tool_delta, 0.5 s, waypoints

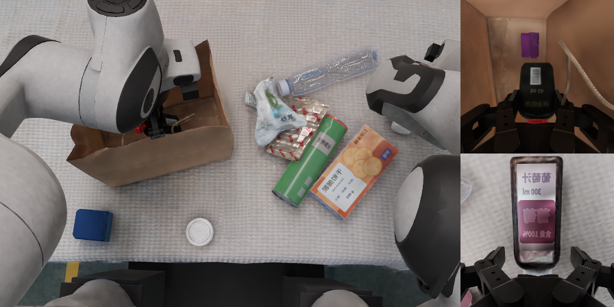R 394 957 298, 1 100 5, 92 1 -39, 85. L -136 808 230, -1 98 -18, 25 -17 -95, 42. Camera 1010, 0 98 21, 100 0 0

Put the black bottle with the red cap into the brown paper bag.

R505501506499500500501 L507482616500499500460
